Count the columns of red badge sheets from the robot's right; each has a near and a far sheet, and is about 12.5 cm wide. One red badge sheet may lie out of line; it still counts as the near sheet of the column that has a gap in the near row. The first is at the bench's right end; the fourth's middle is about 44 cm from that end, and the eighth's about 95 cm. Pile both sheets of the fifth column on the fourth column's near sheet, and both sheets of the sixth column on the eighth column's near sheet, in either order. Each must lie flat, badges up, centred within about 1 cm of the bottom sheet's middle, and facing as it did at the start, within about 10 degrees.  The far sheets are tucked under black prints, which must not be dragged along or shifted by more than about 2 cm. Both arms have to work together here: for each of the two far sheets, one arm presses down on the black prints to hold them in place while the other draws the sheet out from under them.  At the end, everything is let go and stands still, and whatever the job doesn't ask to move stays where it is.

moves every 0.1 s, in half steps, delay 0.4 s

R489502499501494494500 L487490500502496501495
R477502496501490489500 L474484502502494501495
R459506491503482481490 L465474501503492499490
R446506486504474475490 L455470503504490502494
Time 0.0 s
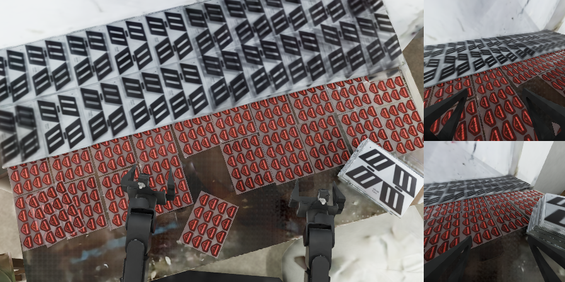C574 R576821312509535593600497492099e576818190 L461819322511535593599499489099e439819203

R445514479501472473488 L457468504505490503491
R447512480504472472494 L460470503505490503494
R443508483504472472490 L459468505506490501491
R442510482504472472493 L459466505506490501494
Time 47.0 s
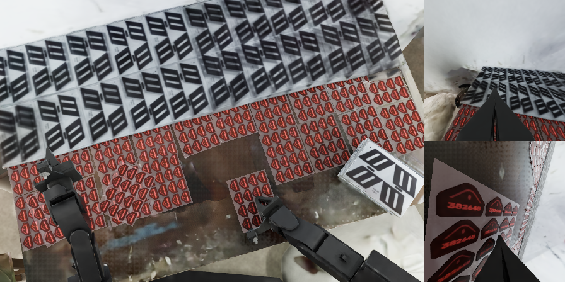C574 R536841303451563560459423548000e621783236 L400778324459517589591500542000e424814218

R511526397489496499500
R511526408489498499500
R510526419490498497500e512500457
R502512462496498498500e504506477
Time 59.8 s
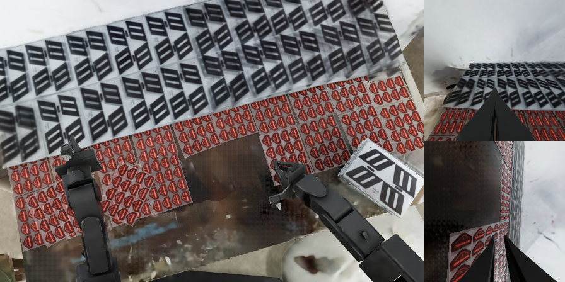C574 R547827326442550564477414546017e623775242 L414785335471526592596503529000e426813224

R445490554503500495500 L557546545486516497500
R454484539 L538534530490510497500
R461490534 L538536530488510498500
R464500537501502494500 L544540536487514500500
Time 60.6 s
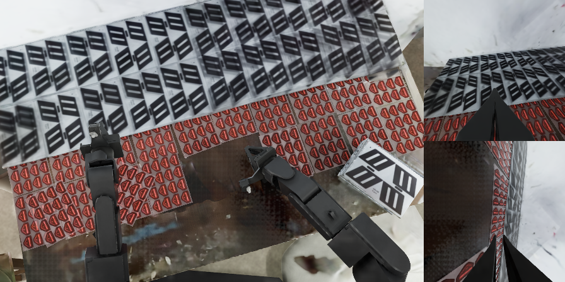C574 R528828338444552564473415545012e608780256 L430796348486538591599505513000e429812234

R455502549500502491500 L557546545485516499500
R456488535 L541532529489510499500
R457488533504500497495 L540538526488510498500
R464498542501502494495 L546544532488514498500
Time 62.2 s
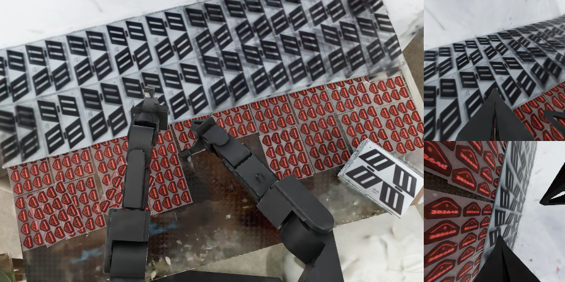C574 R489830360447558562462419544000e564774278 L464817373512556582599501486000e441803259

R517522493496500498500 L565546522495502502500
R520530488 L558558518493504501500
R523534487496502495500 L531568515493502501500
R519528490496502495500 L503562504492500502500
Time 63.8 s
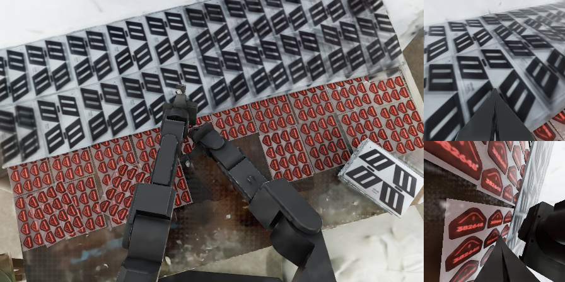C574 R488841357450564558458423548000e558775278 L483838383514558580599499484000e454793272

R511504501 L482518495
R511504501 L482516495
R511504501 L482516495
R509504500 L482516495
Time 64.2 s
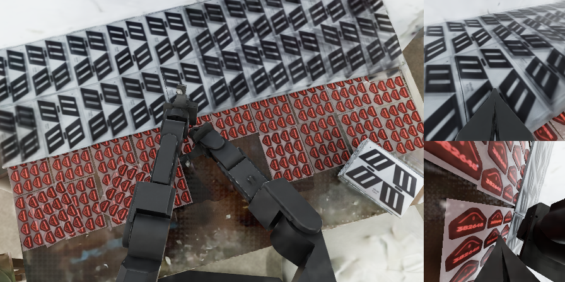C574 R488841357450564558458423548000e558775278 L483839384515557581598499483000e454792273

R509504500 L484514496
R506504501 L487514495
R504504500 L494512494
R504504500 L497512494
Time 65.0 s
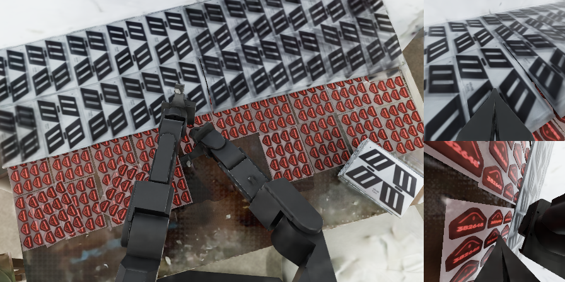C574 R488841357450564558458423548000e558775278 L481839384514557581599500483000e453792273

R509528480496502498500 L496506495
R511530463 L496506495
R511530447494500499500 L496506495
R511530431493498501500 L497506496
R508530422493498501500 L497506496
R505530416493496501500 L496506495
R506530414493496501500 L496506495
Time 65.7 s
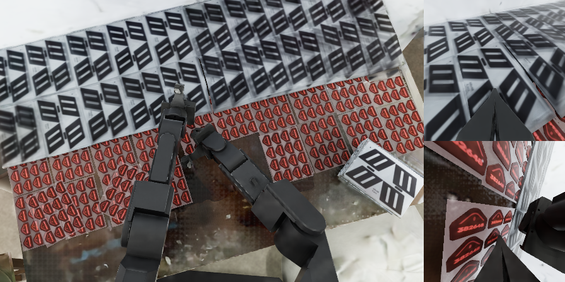C574 R490841356451563560458423548000e561777276 L481839384514557581599500483000e453792273

R508528406493496501500 L496506495
R512526399493496501500 L498506495
R506526421493496501500 L498506495
R508524422491496500500 L498506495
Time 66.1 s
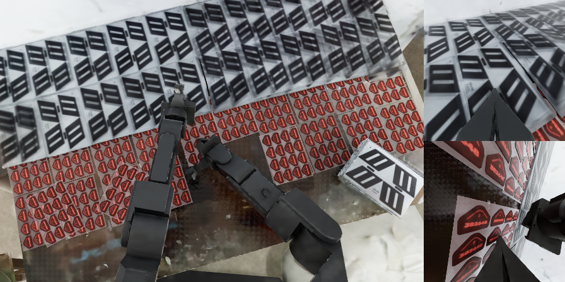C574 R494841347452563561459422548000e572782272 L481839384514558581599500483000e453792273

R512522415492496498500 L498504495
R514522416496496500500 L500506496
R515522415496496500500 L498502499
R513522409494496499500 L499496502502500501500
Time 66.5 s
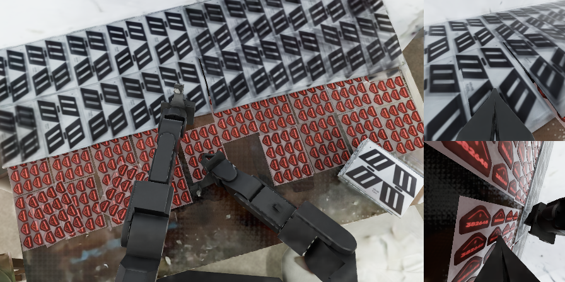C574 R497841335452563561459422548000e581787265 L481839384514558580599500483000e453792273

R513522414493496501500 L498494504
R517522414493496501500 L499486506
R525522413492496498500 L500478512504500500500
R526520419492496498500 L501474514
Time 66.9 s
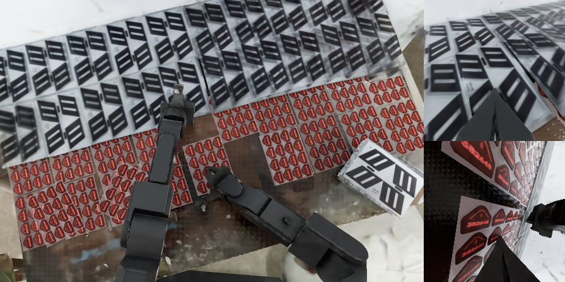C574 R501841324452563561459422548000e589790259 L480839384514558581599500483000e452792273

R524520418494496499500 L505462523507500499500
R525522413494498499500 L509448530508500498500
R521520416494496499500 L510444533510500499500
R517520414494494499500 L497438521512498500500
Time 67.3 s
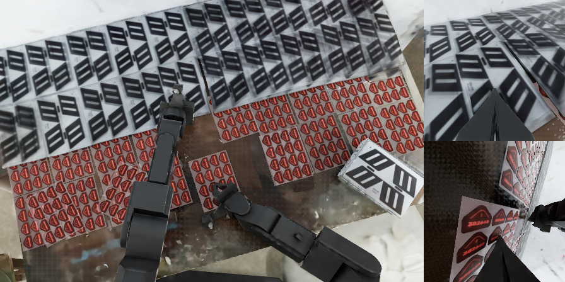C574 R506841312451563561459422548000e597792252 L480839384514558580599500483000e452792273

R521520411495496497500 L487438507512496500500e480512487
R519520415495496497500 L486436504514496499500e477518480
R516520416492494498500 L478436490517498502500
R519520415492496498500 L475424484519494499500
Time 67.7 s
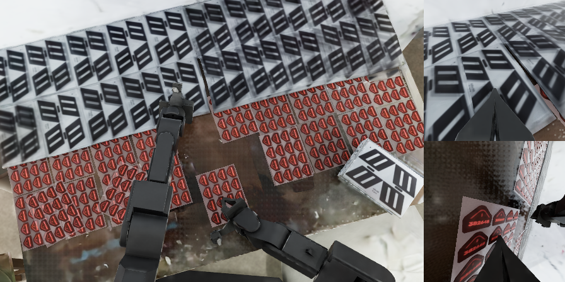C574 R512841301451563561460422549000e604793244 L479838385513558580599500484000e452792273

R521520416495496497500 L469420481519492499500
R521520416495496497500 L462416482519492499500
R521520416493496496500 L462408482521492500500
R522520414492496498500 L460412478521490500500
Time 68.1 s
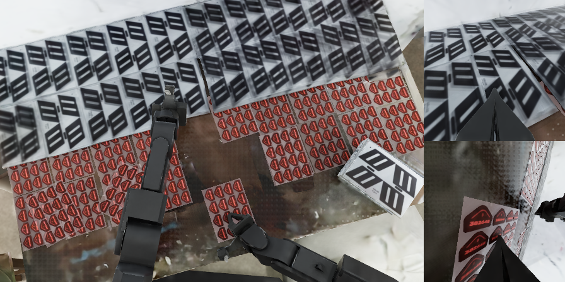C574 R516841289451563561460422549000e611793237 L473834381508556582599501489000e447797267

R522520414492496498500 L461416476519492499500
R524520415493496496500 L460418474519492499500
R523518417493496496500 L456416476521490500500
R510514448494496499500 L455418473519490499500
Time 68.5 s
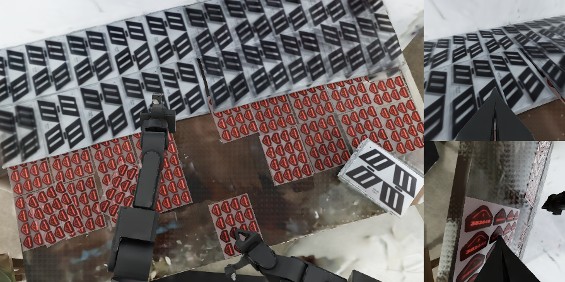C574 R521841277452563561460422548000e617791229 L464827373502552585600503496000e442804257

R494508481498496499500e498506487 L459420471519490499500
R488502505e489512499 L456420472518490501500
R483496514501500503500 L457424470518492501500
R479490523504500505500 L455422469518490501500
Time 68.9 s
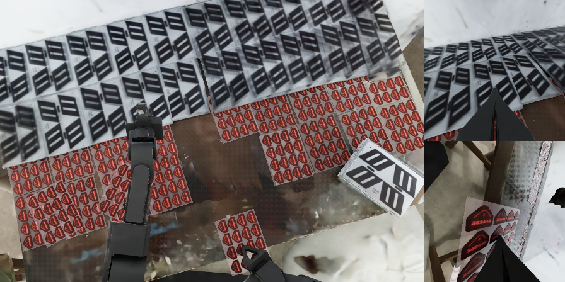C574 R526841266451563560460422549000e622789222 L454820366495547588600504503000e437808249

R478486529506500506500 L454424468518490501500
R481468522511500506515 L457422470518490501500
R483450514517498507515 L456424467518490501500
R484434505519496508514 L456424467518490501500
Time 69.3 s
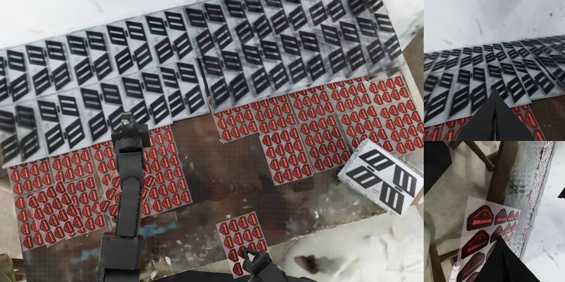C574 R526841265451564560458423548000e623789220 L444812358488542590599504511000e433810241

R484428491520494513523 L453428465518490501500
R489424483524494515521 L453426465518490501500
R495438468518494512512 L453428465518490501500
R487456474510494510500 L456428464518490501500
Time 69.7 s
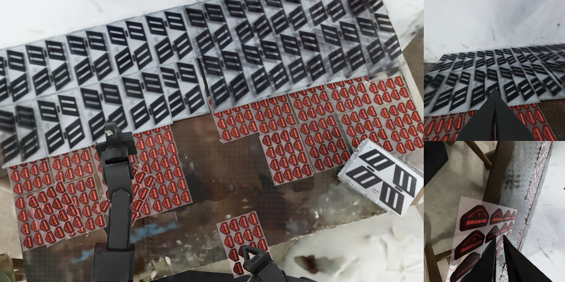C574 R526838266451561562458421544013e623789220 L434805350481537591598504519000e429812234

R481468492506496510500 L454428463516490500500
R479472505505498507500 L457430463516490500500
R482476504505498507500 L454428463518490501500
R479474505504498509500 L457432463517492502500
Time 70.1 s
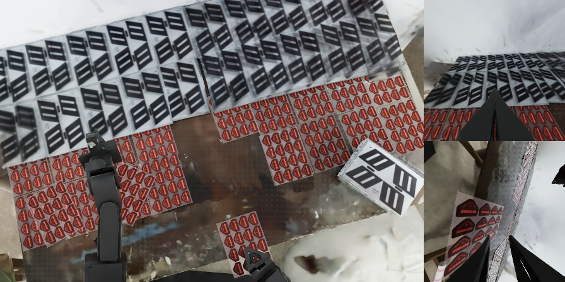C574 R528830263448552568459415533034e627785217 L423798342474532591596504527000e425812228

R482476504505498507500 L460436465515492501500
R482478504503498506500 L476448478513494500500
R489486503 L485452482512496500500
R494490503 L486456483512496500500
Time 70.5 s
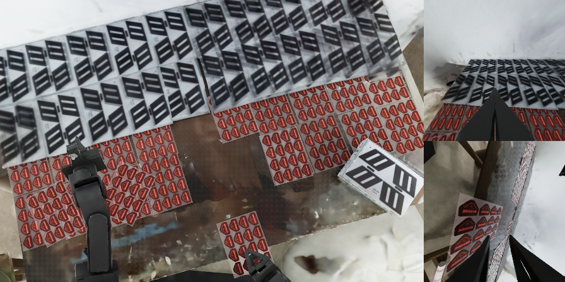C574 R528829262447550568460414532034e627785216 L413790334466527590594503534000e422812223

R496496503 L480452482513496500500
R498496504 L487458486512498500500
R498496504 L491460491512498500500
R498496504 L495464493510498499500
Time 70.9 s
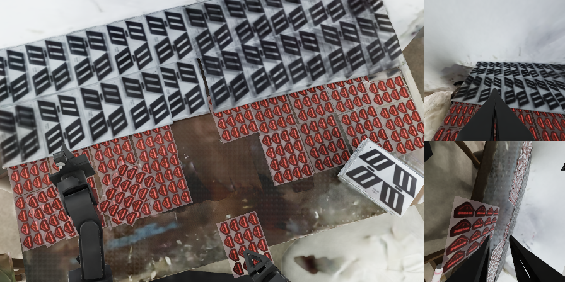C574 R527827262446549568461413531034e627785217 L406785329462524589592503539000e420812219

L495466493509498500500
L495464493509500500500
L495466493509500500500
L497464494511498501500
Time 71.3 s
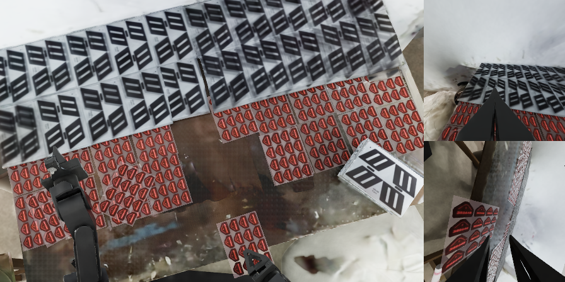C574 R527827262446549569461413531034e627785217 L402783326459521589591502541000e418811217

L502470496509500500500
L507472499508500498500
L504472500507500499500
L508472502509502500500
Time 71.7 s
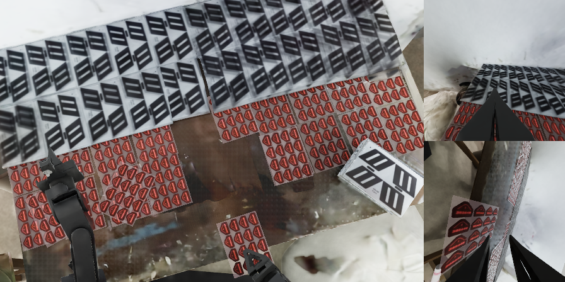C574 R527827263446549569461413531034e627785217 L400781325458521588591502542000e417811216

L506472501509502500500
L506474501509500500500
L505480503507500499500
L505488503
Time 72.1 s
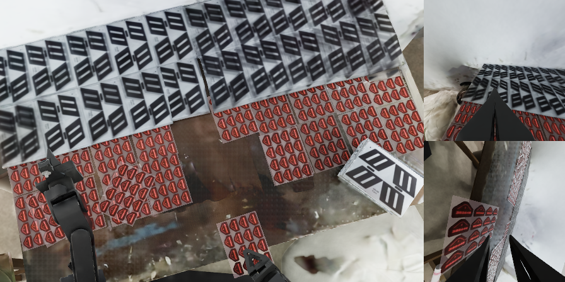C574 R527827263446549569461413531034e627785217 L400781324458521588590502543000e417811216

L503488504
L502492501
L502496501
hold
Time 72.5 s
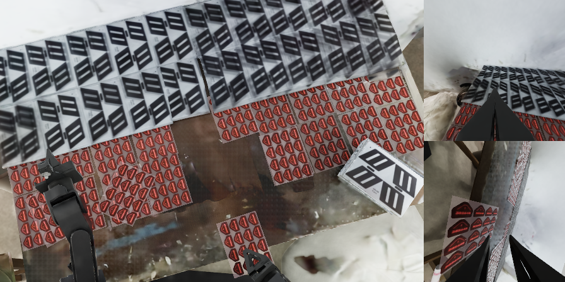C574 R527827263446549569461413531034e627785217 L400779324458518589590501543000e417811216

hold
hold
hold
hold
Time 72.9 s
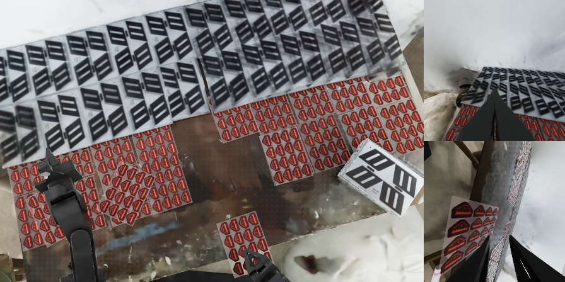C574 R527827263446549569461413531034e627785216 L400778324458517589590501543000e417811216

R508502489502500505500
R519506478502500513500
R545526454502500517500
R571550436500500516500
R584570430498500512506
R576566432500500516506
R554556454
R543570467502500496500
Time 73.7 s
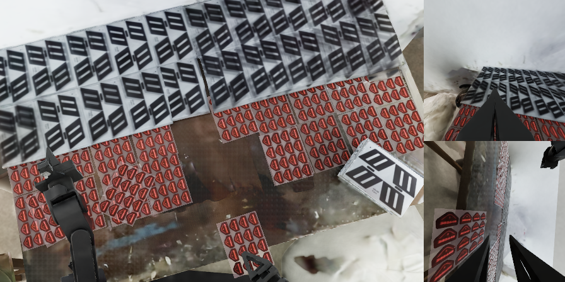C574 R526821259436531570480405524034e629783212 L400777324458517589590501543000e418811217

R533560477515498506500
R529586480515500501500
R516594488517502498500
R500572512514502499500
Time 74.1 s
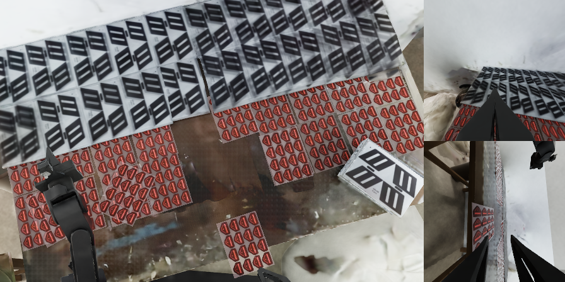C574 R535827250432519571494402520039e633780203 L400777324458517589590501543000e418811217

R498562529509502496500
R493536537506502497496
R489520549503502495500e482520513
R491508541502502496490
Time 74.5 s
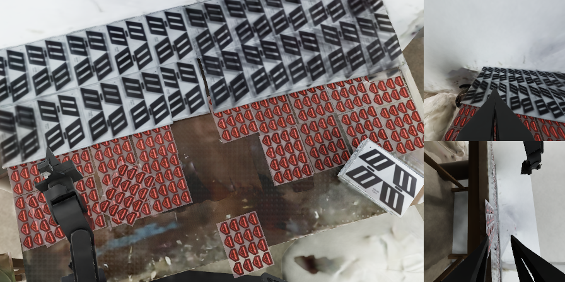C574 R537836248430505571500400506039e628786202 L400777324458517589590501543000e418811217

R494504531502502496493
R500508516499500497468
R507506508501502498472
R506508501501502498486
